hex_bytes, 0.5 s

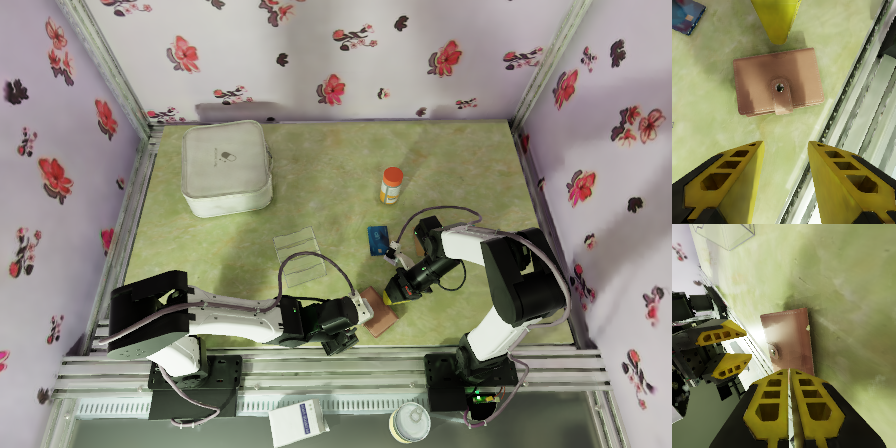R 129 929 326, -67 67 -32, 61 74 27, 0. L 27 931 263, 47 85 25, 47 0 -88, 42. Camera 972, 0 87 50, 100 0 0

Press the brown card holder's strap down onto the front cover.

7FC80C7A380B808808FFF7F17F07ED7F98098088BB
